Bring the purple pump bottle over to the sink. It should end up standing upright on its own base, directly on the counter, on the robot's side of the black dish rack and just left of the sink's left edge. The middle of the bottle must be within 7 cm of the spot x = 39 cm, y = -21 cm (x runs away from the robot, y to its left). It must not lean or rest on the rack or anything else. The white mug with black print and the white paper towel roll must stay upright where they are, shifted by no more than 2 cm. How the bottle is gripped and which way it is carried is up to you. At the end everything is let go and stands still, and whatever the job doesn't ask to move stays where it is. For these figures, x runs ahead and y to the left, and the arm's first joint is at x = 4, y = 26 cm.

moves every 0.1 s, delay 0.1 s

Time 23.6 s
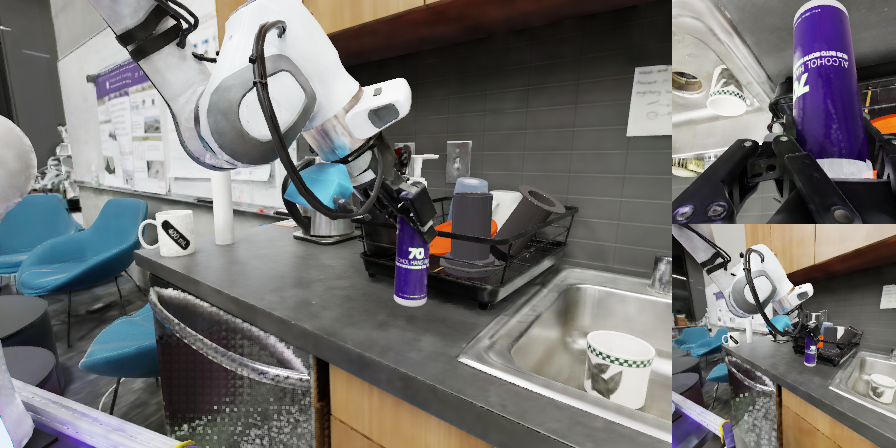C511 R533529382556578529457498590048e413420328

R517504501498498497490
R515503502498498497490
R514502502499499497490
R513501503499499497490
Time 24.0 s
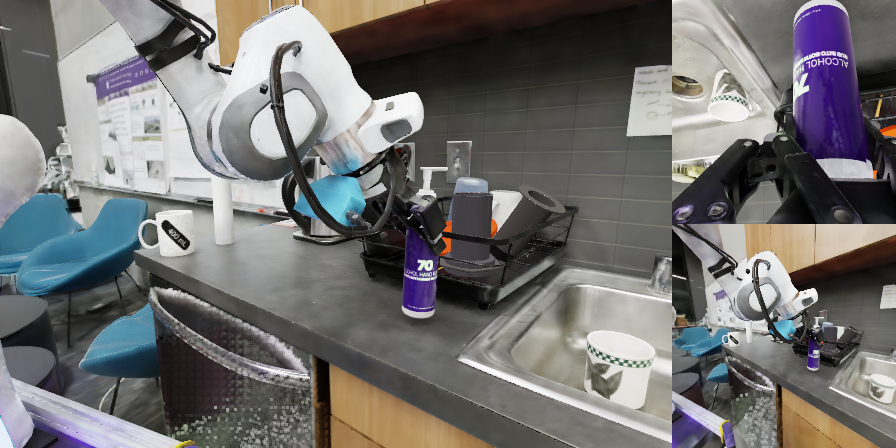C511 R535533381555578529457498590048e418422329

R513500502499499497490
R512500503498499496490
R511497502498499496490
R511494503498498496490
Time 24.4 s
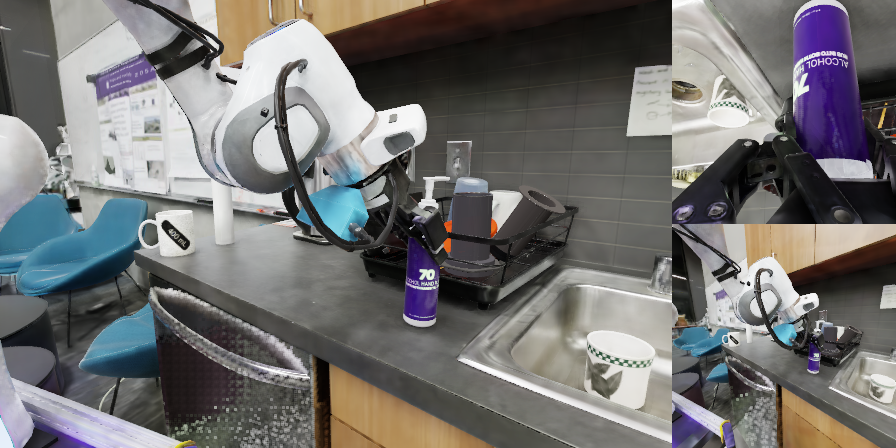C511 R536536381555578529457497590048e420422330

R510492502498498497490
R509492501498499497490
R509492501498499497490
R509492501498499497490
